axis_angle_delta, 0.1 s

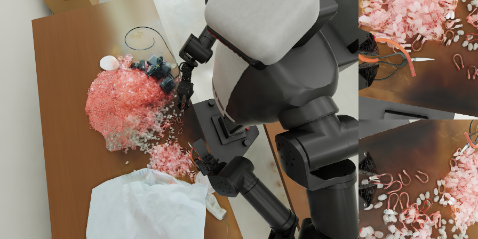R 180 -119 48, 26 51 -82, 89 -46 -1, 12. L 189 169 69, 6 -30 -95, -98 -22 0, 10. Camera 299 184 943, -9 -27 -96, -95 31 0

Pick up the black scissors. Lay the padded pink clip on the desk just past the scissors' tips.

right position: 0.2 3.1 -0.1; rotation: -0.01 -0.04 1.00 11.5; gripper: 0.0
left position: 0.2 -0.2 0.4; rotation: -0.65 -0.74 -0.17 0.4; gripper: 0.0
